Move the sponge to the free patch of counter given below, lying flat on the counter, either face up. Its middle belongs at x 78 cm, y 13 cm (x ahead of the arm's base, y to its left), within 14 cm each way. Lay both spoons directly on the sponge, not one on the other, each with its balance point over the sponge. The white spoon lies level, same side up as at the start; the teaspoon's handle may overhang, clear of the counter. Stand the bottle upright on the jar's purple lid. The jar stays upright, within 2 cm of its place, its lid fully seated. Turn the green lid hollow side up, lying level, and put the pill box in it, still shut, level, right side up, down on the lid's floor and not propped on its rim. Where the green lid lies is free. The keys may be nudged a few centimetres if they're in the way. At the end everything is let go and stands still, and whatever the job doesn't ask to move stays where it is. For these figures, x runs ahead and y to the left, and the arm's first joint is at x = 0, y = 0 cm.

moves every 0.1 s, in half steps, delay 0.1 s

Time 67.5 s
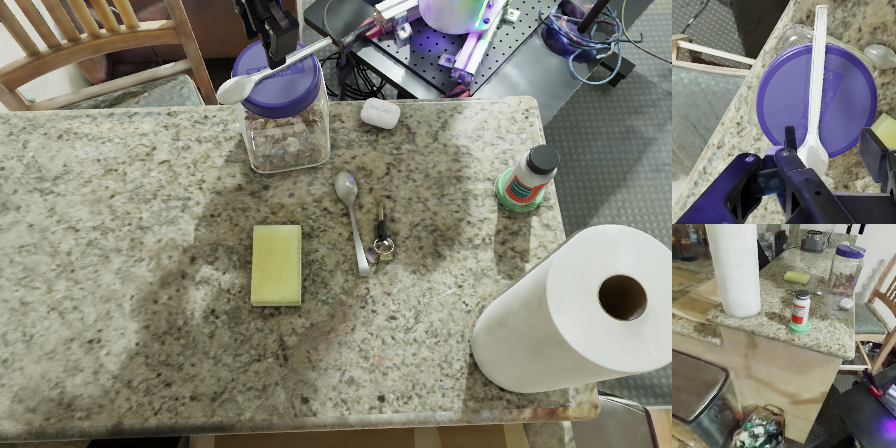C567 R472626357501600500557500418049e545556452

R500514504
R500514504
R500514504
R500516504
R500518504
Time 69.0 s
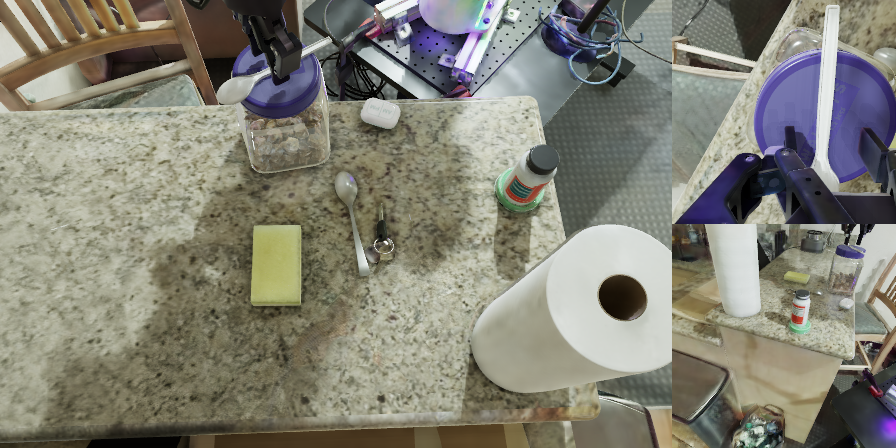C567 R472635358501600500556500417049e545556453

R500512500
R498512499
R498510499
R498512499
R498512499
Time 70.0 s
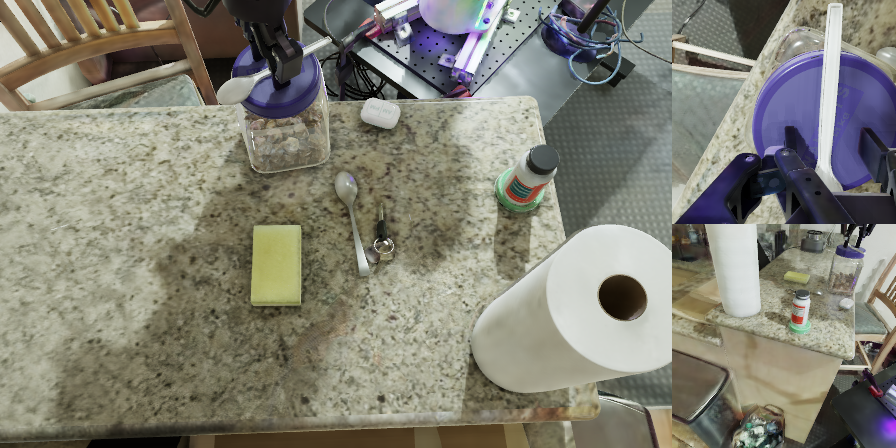C567 R472638357500600499556499417049e545556453

R500530500
R500500500500500500500
hold
hold
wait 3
R500502500500500500460
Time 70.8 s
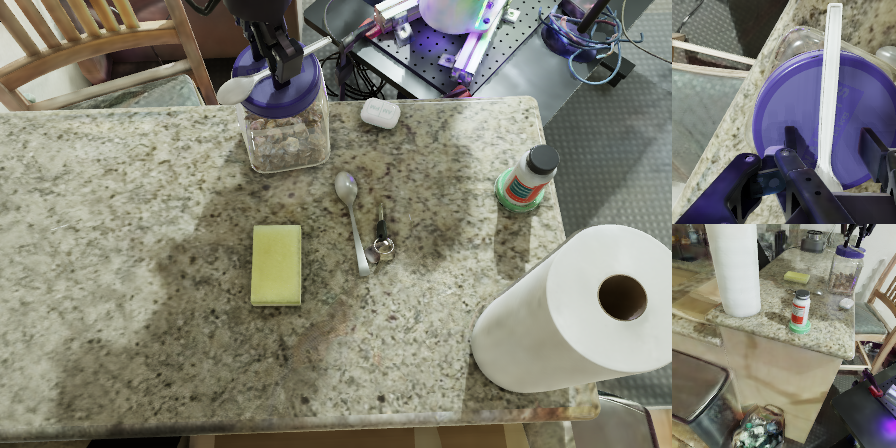C567 R472637357500600499556499417049e545556453

R500502500500500500460
R500502500500500500460
R501506498500500500466
R503506499501500498476
R503506499503500499486
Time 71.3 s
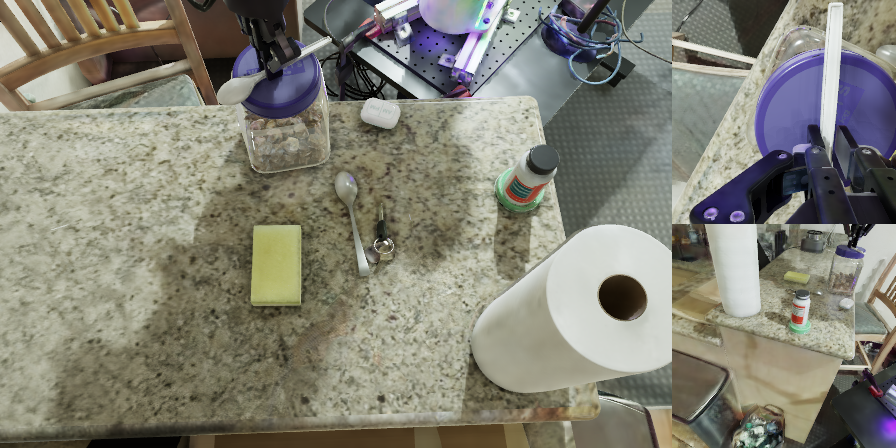C567 R472637358500600498556499417012e546556454

R501506498503500499492
R501506498503500499492
R501506498501500498492
R501506498
R501506498
R501506498
R501506498
R501490498503498499492
R501474498
R517452472503488499492
R533428449503480499492
R538418425500472500492
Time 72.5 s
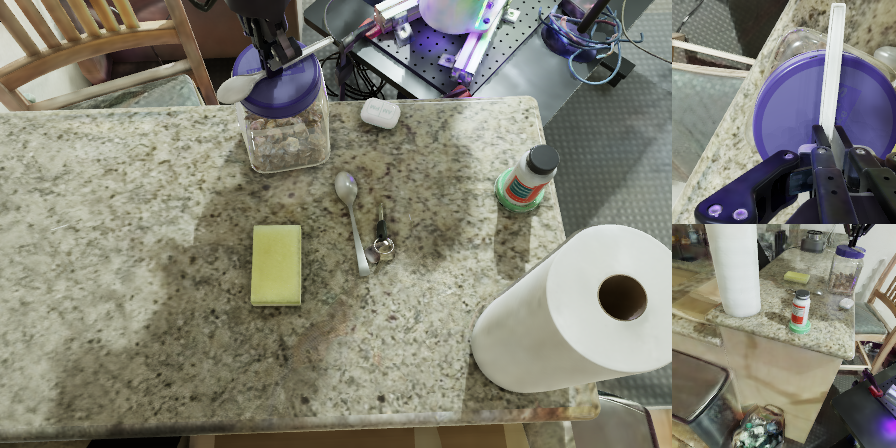C567 R473635357500600499557499418008e545556453

R534418413500468500492
R527426410503466499492
R514446432503472499492
R503454428503470499492
R497458421503466499492
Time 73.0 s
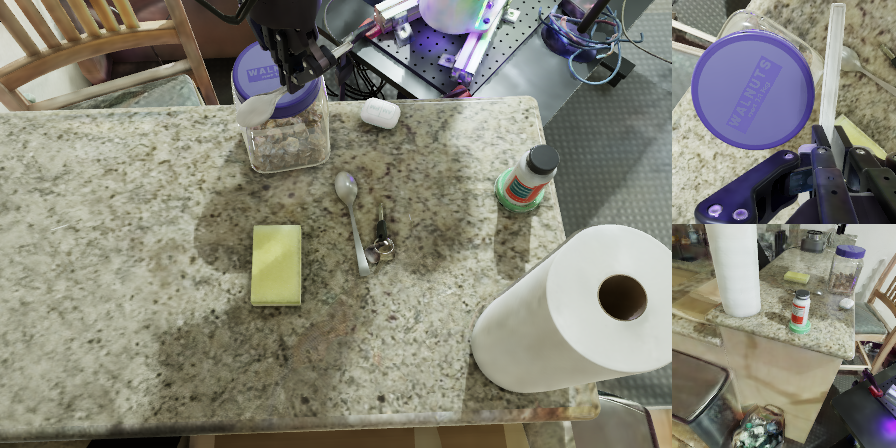C567 R481625343499600498569499427008e544557447

R497456409503462497492
R496462428503470497492
R490474421503468499492
R482484415503464499492
R479488412503462499492
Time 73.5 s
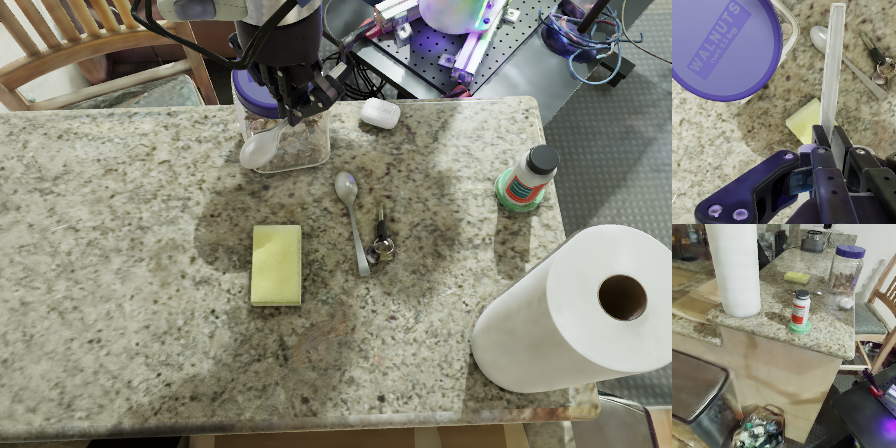C567 R481623330500600498580499440008e539561437

R472506412503460499492
R465520413502458501492
R464528421502460501492
R462540431502458501492
R461548440502458501492
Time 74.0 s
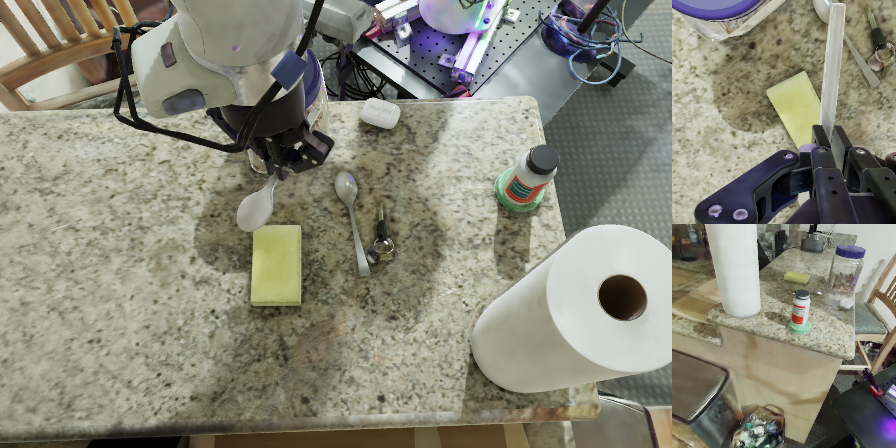C567 R478629316501600498591498459008e532568424

R462548449501458503492
R462556455500458504492
R460560459498458506492
R461566463498458506492
R462570470498460506492
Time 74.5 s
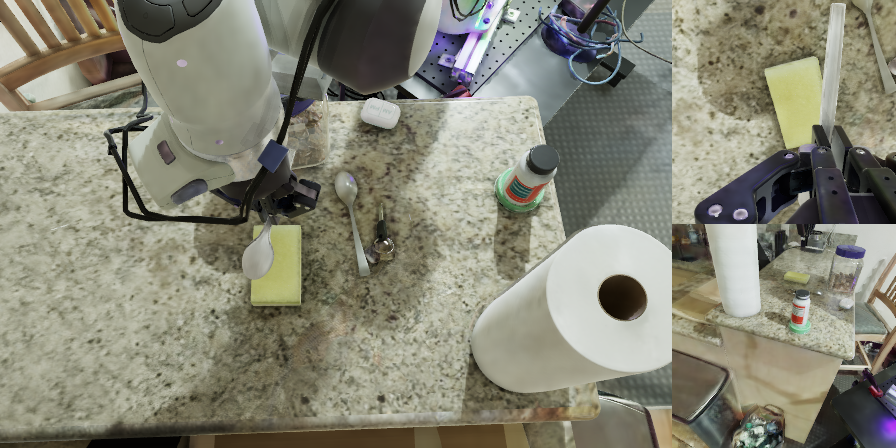C567 R475644309504600500598496480008e527576415

R465572475498460506492
R468576479497462507492
R472552485497470507492
R478548491497472507492
R481542495497474507492
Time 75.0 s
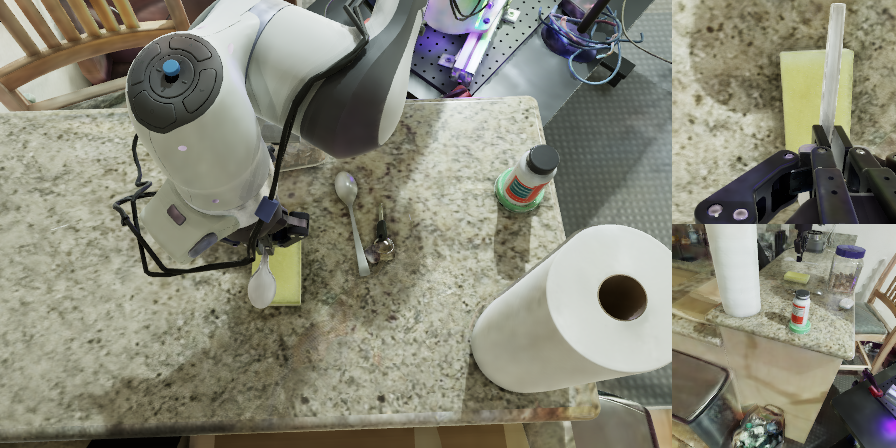C567 R471660305504600500600496498008e524581411

R482538497499476508492
R483532500499478508492
R483526500499482508492
R483520500498484506492
R485512500498486506492
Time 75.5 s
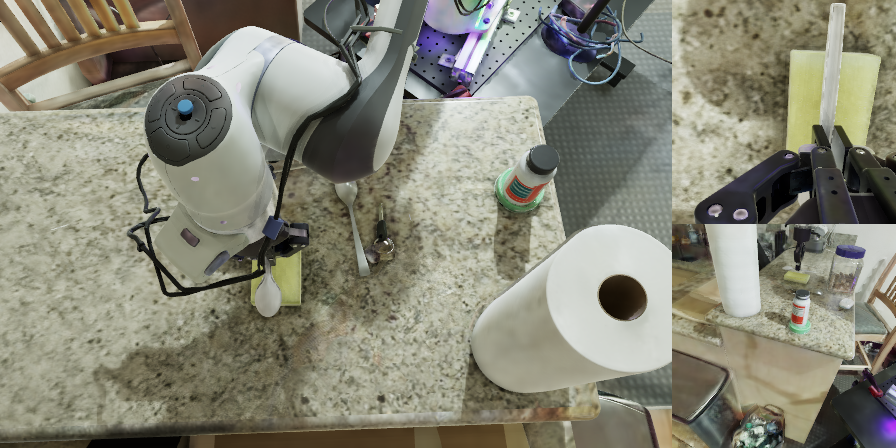C567 R471670304504600500600496508008e522583410

R483508500498488506492
R486502499497488507492
R486502499497490507492
R486502499497490507492
R486504499500492506492
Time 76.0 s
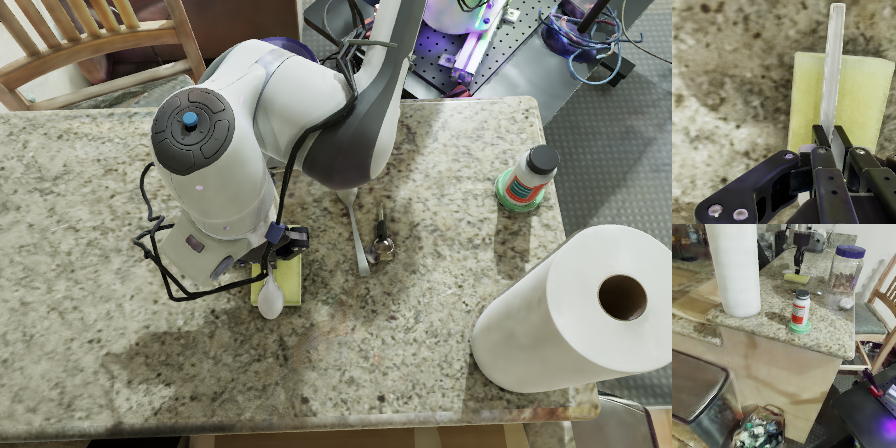C567 R471674304504600500599496510008e522584409

R486500499500492506492
R484494498500492506492
R484490498499492508492
R484488498499492508492
R484488498497492507492
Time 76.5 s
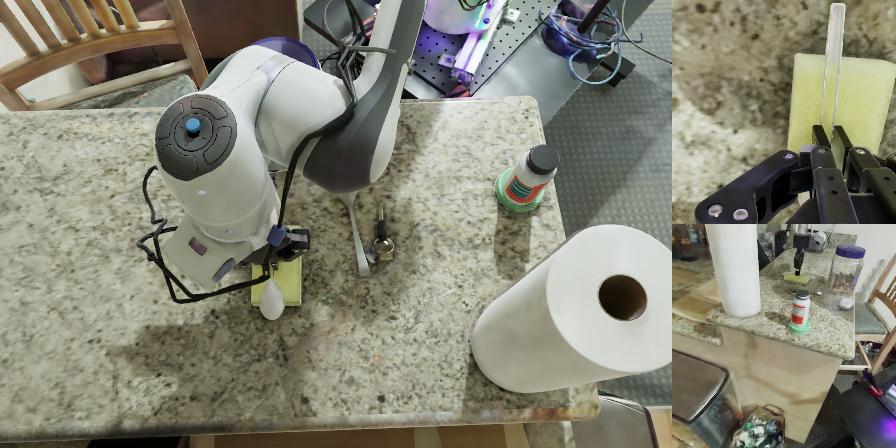C567 R471676304504600500599496510008e522584409

R484488498497492507492
R487488499498494506492
R491490501
R497490503
R499492502
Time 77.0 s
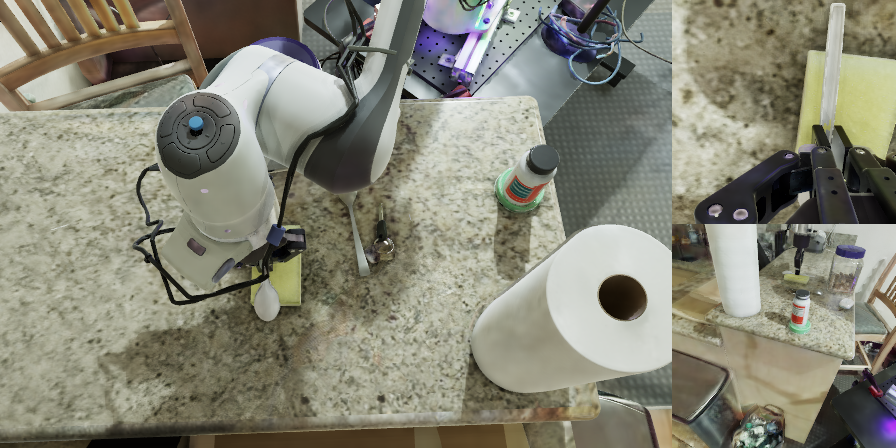C567 R469675304501600499599499513008e521584409

R501492503
R503496503
R503498503
R503500503
R503502503
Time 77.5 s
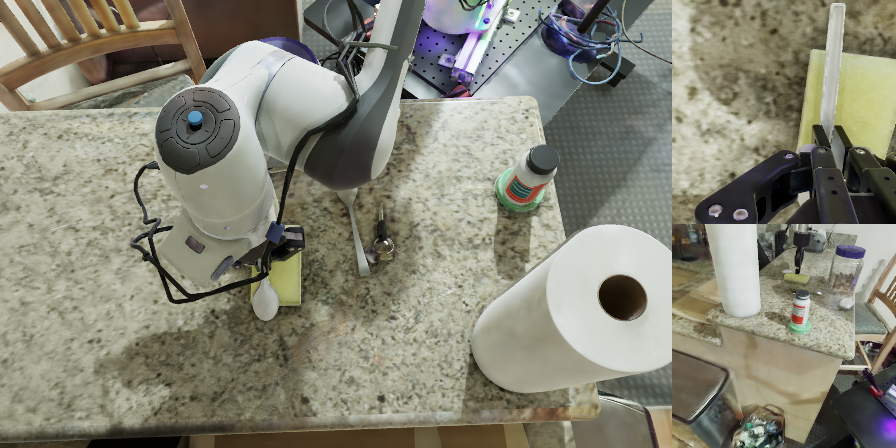C567 R469674304501600499599499514008e522584410

R503502503
hold
hold
hold
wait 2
R500500500500500500521
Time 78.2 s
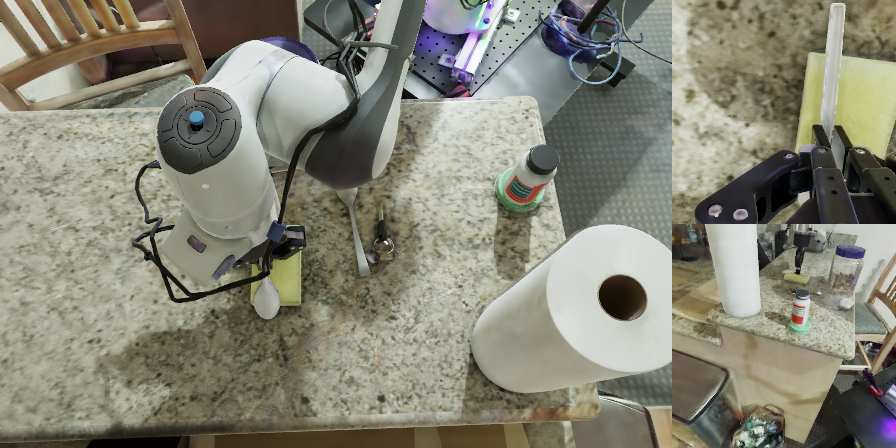C567 R469674304501600499599499514008e522583410

R500500500500500500521
R500500500500500500520
R500500500500500500510
hold
hold
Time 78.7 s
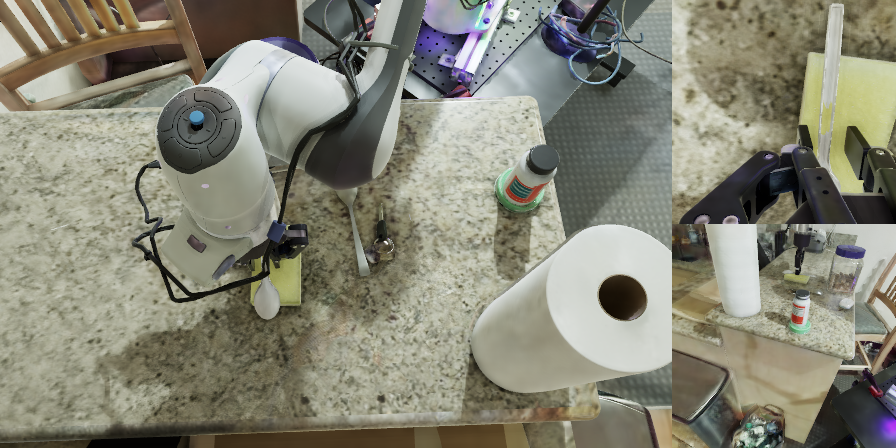C567 R469674304501600499599499514030e522583410

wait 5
R500484500
R500468500
R521442506
R544422515
R570424525503502499540
R587436536505504498540
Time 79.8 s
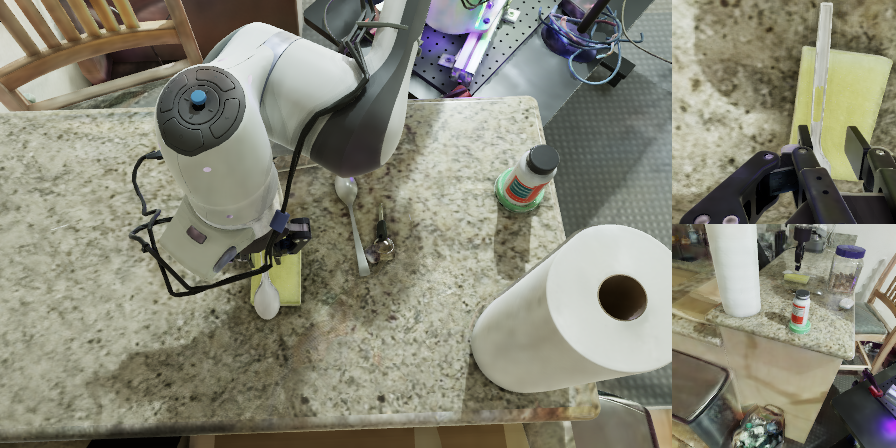C567 R471667304500600498599500515031e524580412

R597450543505506498540
R578470537505506498540
R577476539505506498535
R579478540503506499525
R588476539503508499516
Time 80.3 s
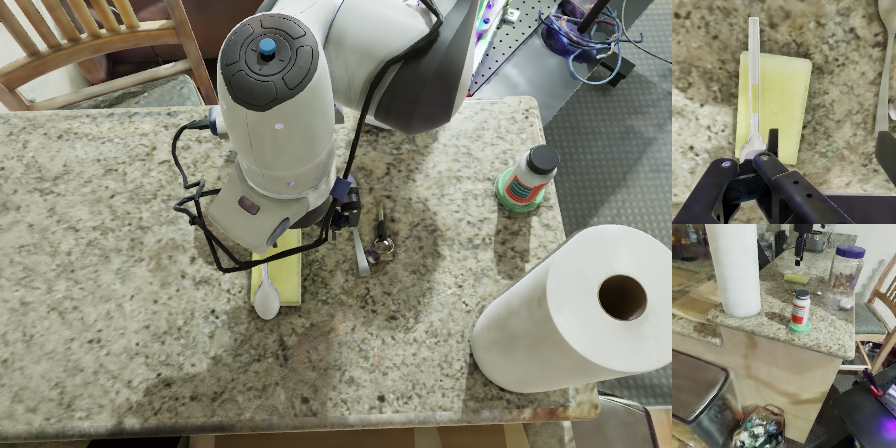C567 R485659309500600499599500515075e531572419

R570478530501508498507
R574476529500508500500
R577478528498508499500
R587478530498508499500
R571482522498506499500
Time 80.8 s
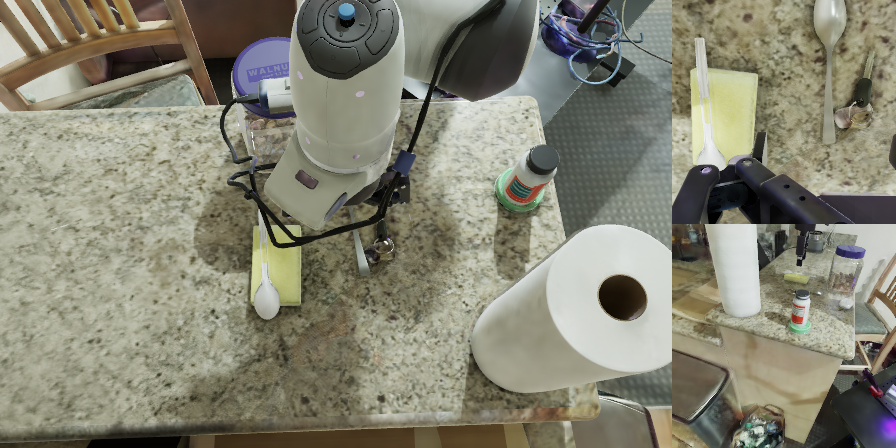C567 R498655315500600501599500514087e537566426

R573480522496506499500
R577480524497508497500
R587478526497508497500
R570482519497508497500
R574480519496508499500
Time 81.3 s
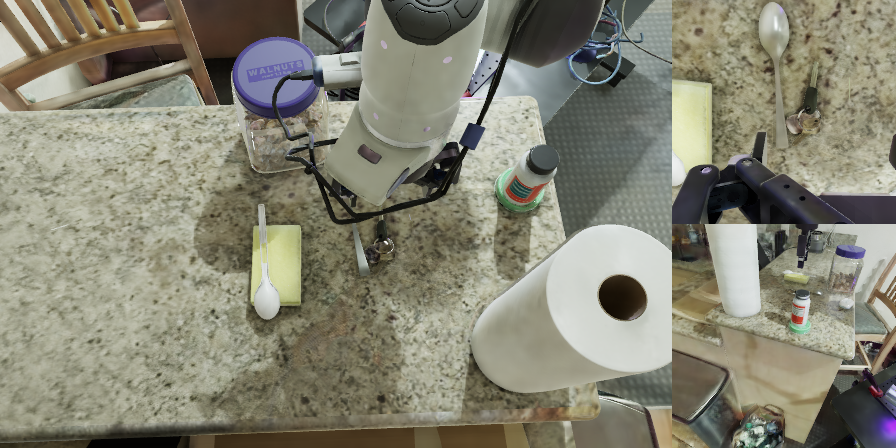C567 R512651320500600502599500513087e543561433

R578480520496508499500
R587480524496508499500
R571482517497508497500
R574482519497508497500
R576480519497508497500
